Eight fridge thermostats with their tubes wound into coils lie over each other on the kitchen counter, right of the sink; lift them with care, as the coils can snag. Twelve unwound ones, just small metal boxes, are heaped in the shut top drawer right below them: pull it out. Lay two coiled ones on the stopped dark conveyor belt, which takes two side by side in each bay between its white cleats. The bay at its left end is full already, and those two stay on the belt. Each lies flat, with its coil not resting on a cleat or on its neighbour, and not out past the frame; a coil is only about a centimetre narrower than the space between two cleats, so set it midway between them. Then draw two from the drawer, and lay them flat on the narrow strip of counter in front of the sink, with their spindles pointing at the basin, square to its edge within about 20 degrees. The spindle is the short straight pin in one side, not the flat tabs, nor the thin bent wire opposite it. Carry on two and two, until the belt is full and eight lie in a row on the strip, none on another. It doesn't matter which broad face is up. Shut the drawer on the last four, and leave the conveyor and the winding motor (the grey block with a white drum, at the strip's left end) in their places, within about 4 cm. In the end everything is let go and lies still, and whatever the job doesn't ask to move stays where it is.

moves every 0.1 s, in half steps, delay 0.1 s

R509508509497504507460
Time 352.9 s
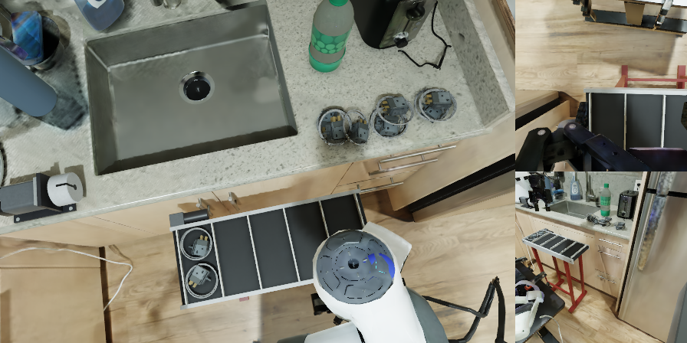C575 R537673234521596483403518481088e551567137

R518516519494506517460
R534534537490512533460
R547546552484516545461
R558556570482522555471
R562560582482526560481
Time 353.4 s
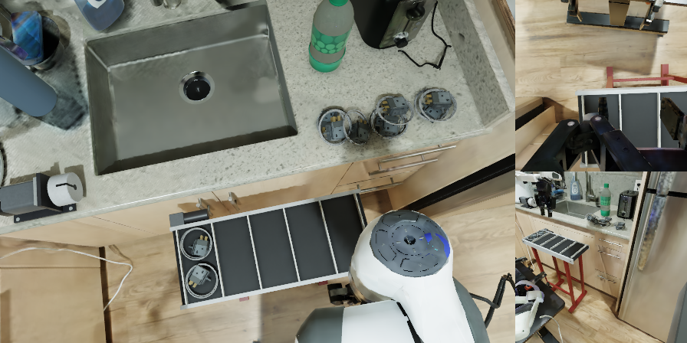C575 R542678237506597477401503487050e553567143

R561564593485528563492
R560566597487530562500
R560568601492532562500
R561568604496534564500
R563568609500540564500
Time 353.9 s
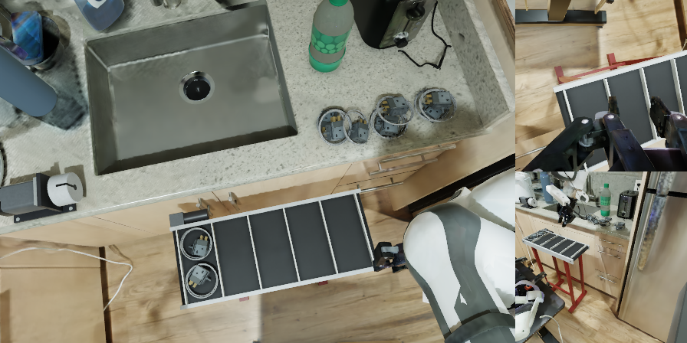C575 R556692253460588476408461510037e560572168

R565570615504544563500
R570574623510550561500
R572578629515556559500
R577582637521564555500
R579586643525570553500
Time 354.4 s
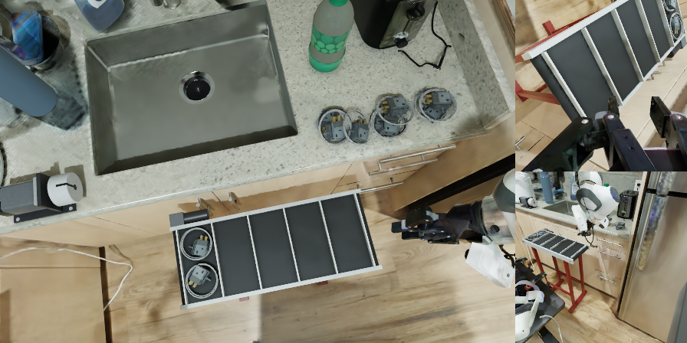C575 R569707273426568504437430534037e573586188

R578588649528576545500
R578592653530580535500
R574592654529582524500
R569588649526582516500
R559576632520572509500
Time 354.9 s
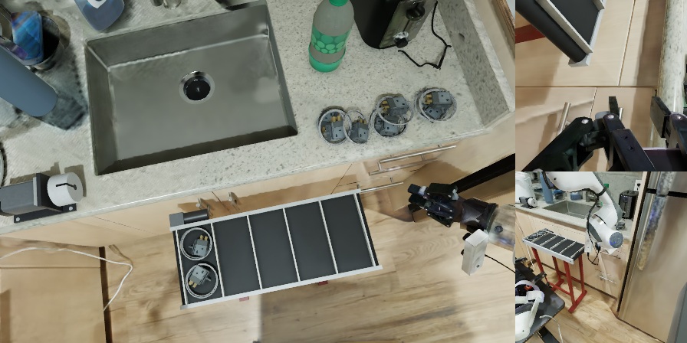C575 R583724298429546554476413543037e585602199

R552564613516562503500
R542546587513546501500
R536532567511536500500
R529516544506522501500
R524508528504514500500
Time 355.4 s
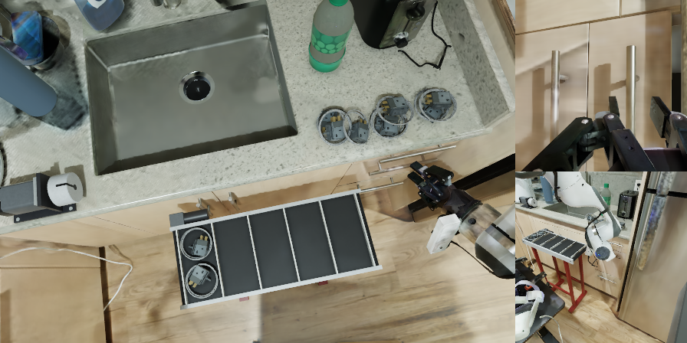C575 R588733312447540575490410542037e588611204

R520500520503508499500
R517498516503506499500
R512500512
R510500511
R509502509
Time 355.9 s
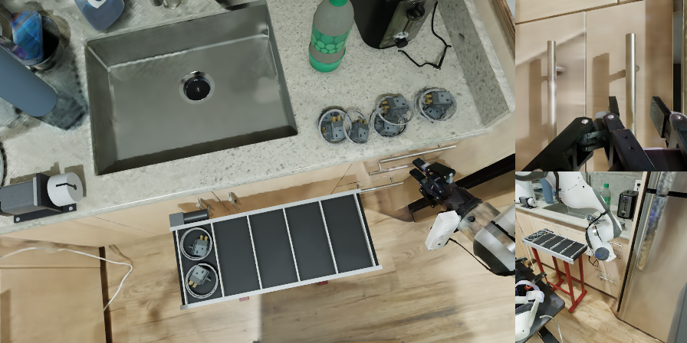C575 R590733314450539577492409541037e588612205

R506502507
R503502503
hold
hold
hold
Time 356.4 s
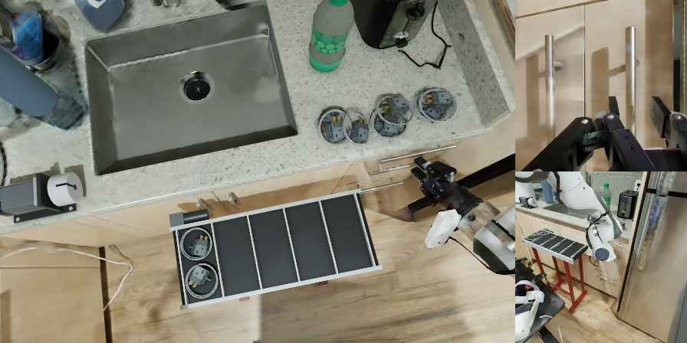C575 R591734315451539578492409541037e589613205

hold
R491502511
R483506523
R477512531
R474516534
R477518531
R481518527
R486516522
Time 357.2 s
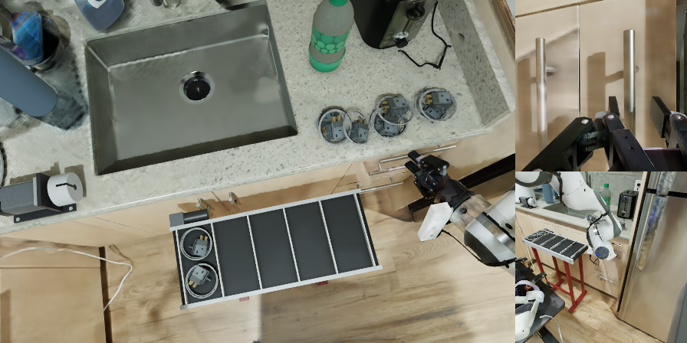C575 R587735320451538578492409540037e588616207

R489514519
R492510514
R494506508
R495504506
R496502505
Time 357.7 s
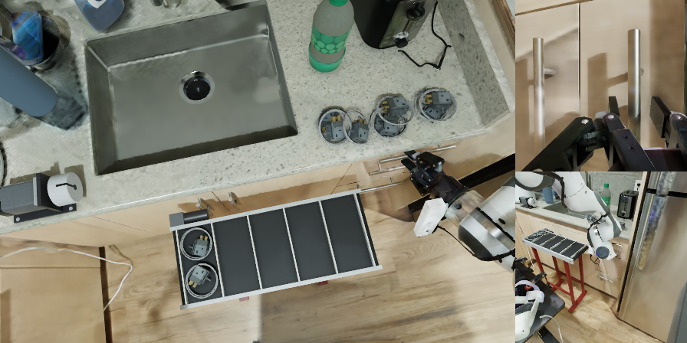C575 R586737322451538578492409540037e587618208

R495502502
R495502502
R495504502
hold
hold
hold
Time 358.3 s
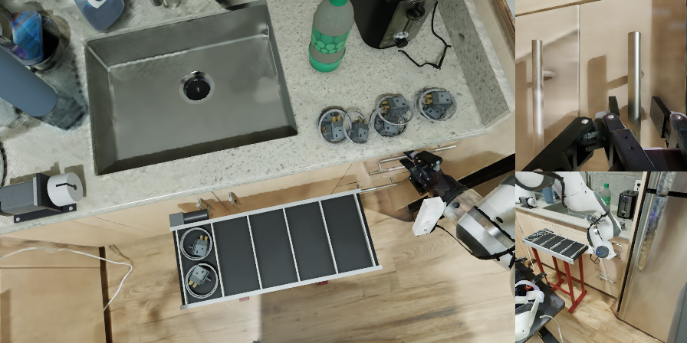C575 R585737322450539578492409540037e587618208

R503500499
hold
hold
hold
hold
R500498500502498501464
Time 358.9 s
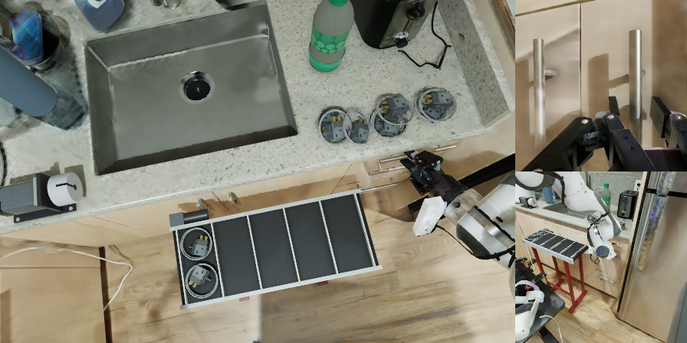C575 R586737322451539578492409541037e586618208

R500498500502498501464
R500498500502498501467
R498498499502498501477
R502500481500498500487
R505500465498498499488
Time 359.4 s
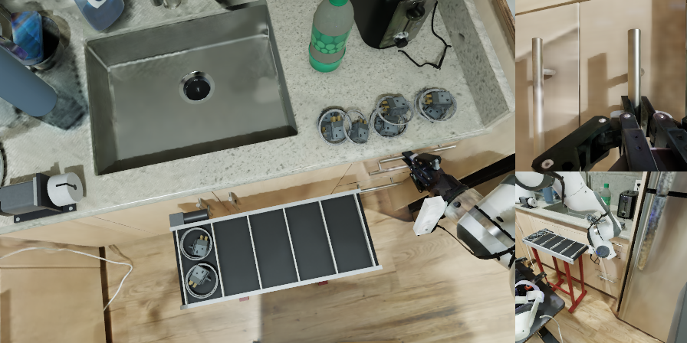C575 R586737322451539578492409541013e586617208

R512500435494498499488
R517502404490498498490
R524502368484498497490
R531502332478498495490
R537502304474498495490
R542502289470496493490
R542502284470496493490
R543502287468498494490
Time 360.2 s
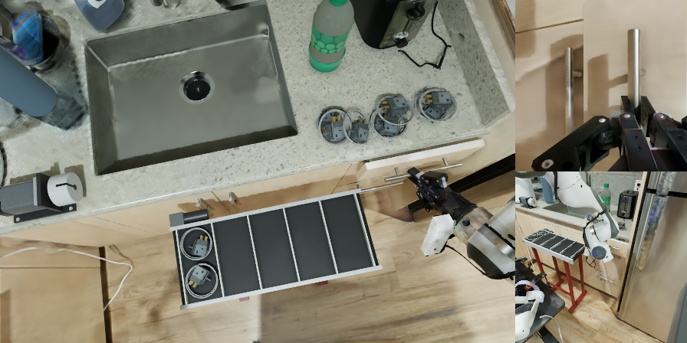C575 R589737305451547574490413549013e586609203

R541502291468498494490
R542502293468500494490
R542502293468500492490
R542502293468500492490
R542502293467500492490
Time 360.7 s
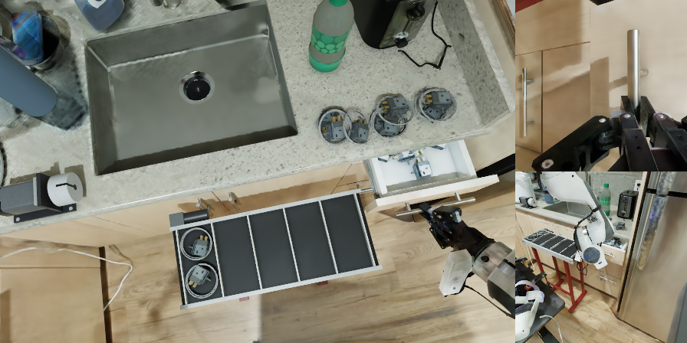C575 R594737282451557566488420559013e586598196

R542504293467500490490
R544504294467502490490
R543504296467502490490
R543504296466502489490
R544504298466502489490
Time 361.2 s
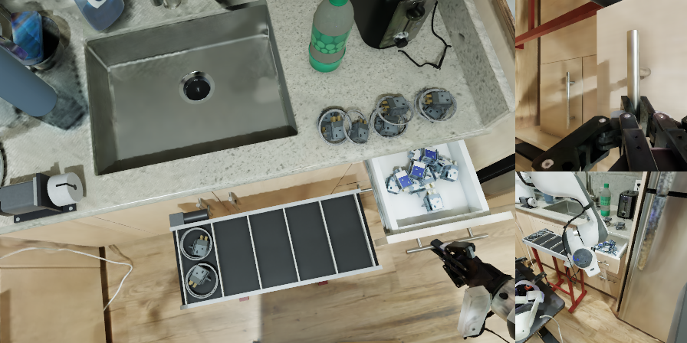C575 R599737259452566558486429569013e585591188

R541504310468502488490
R539504320470502489490
R535504338474502489490
R533504353476502489490
R529504371480502491490
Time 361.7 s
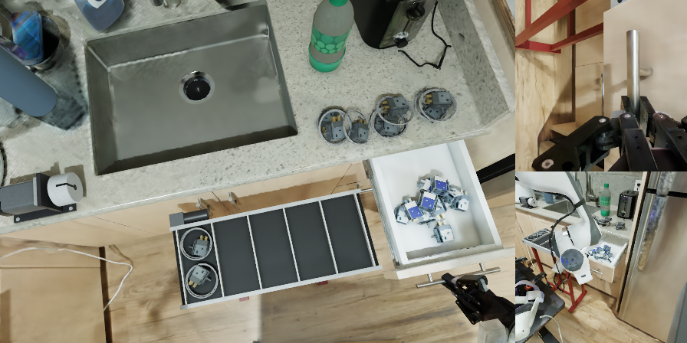C575 R602737241454573550485438577013e584586182

R527504387483500490490
R524504403486500492490
R521504415488500492490
R519504423488500492490
R518504425488500492490
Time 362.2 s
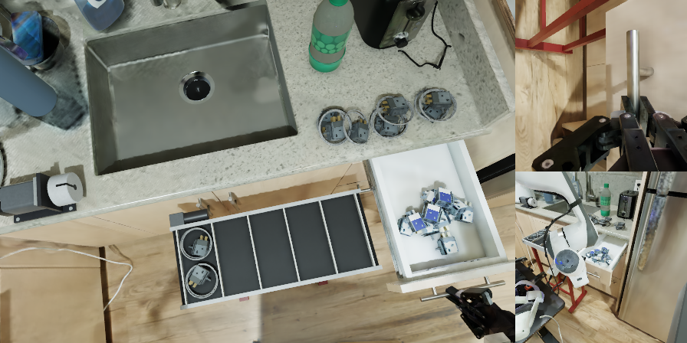C575 R603737236455575548485440579013e584584180

R517504427488500492490
R517504427488500492490
R517504427488500492490
R517504427490500493490
R514502445492500494490
R509502465495500496490
R506502483496500498490
R500500500500500500490
R502502496500500500516
R502504495500500500516
R509492484500500500516
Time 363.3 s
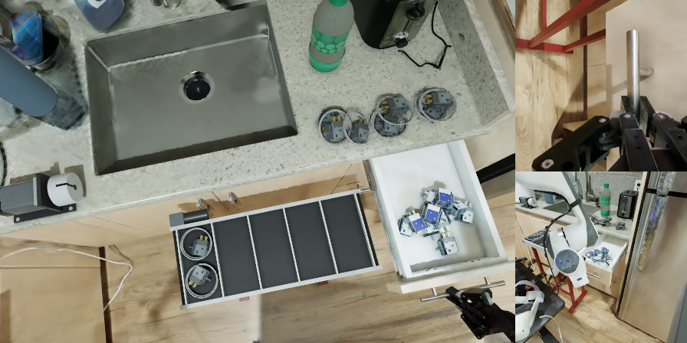C575 R604737236455575548485440579021e584584180

R515480476500500500507
R515458472
R510436467
R495396472
R477366474
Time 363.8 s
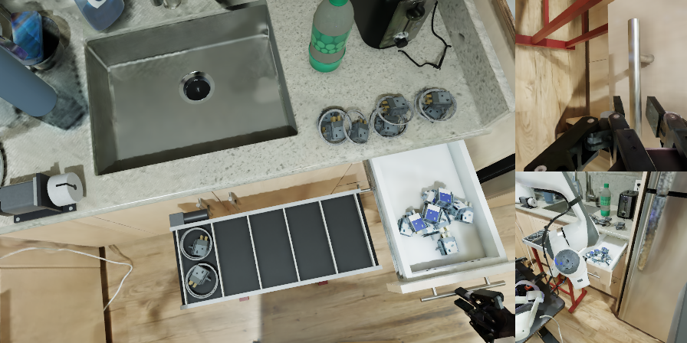C575 R608734234456576548486441580029e583582177

R447356500505486494523
R421360524507476484523
R394384556510464474521
R379410579507456464511
R374432590506452461500
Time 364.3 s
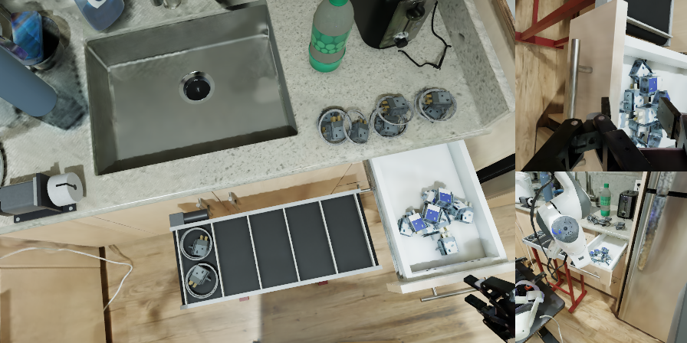C575 R599711244457577547470439573052e571572163

R381442596505448459500
R390448598505448459500
R403448604505448459500
R409450610505448460500
R413450617506446461500
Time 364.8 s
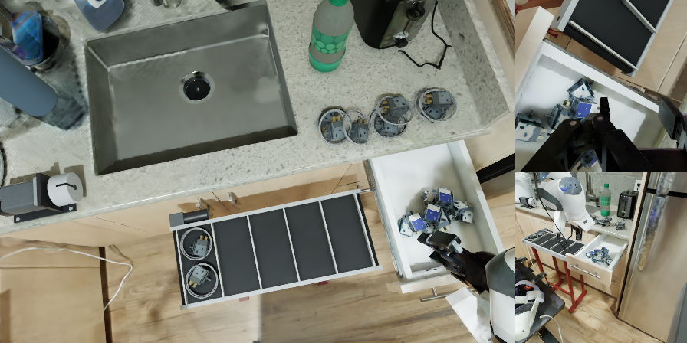C575 R576700265463585537435448556052e562570162

R417456623506446463500
R419464628503444464500
R421470633503444464500
R423474638500444465500
R421474642499442469500
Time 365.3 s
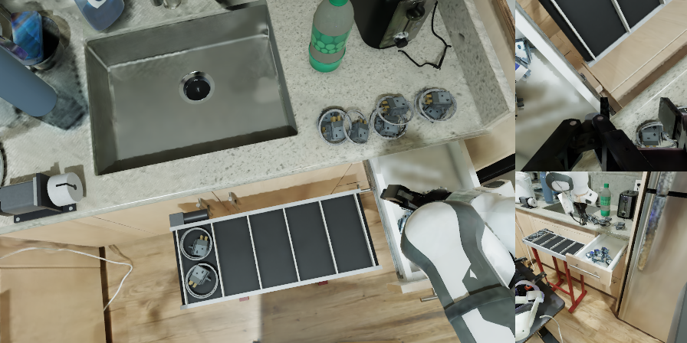C575 R558690289472591530411464528052e558573170

R420474644498442471500
R424474639496442474500
R429476635494444473500
R441480618495452478500
R451484605494458480500
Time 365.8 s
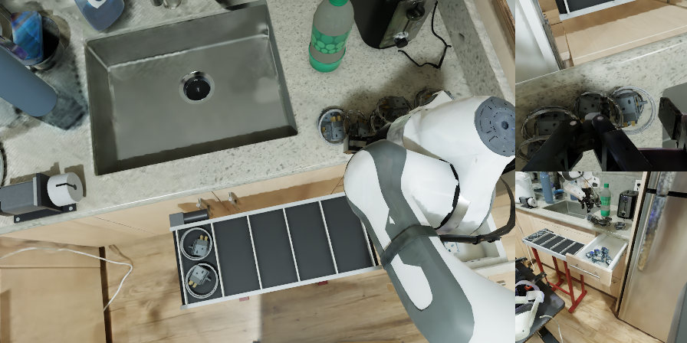C575 R543684310478595522403478498052e556580184

R469490580494468484500
R482492560494474489500
R496496538495482491500
R504498520496486494500
R509500509498488495500
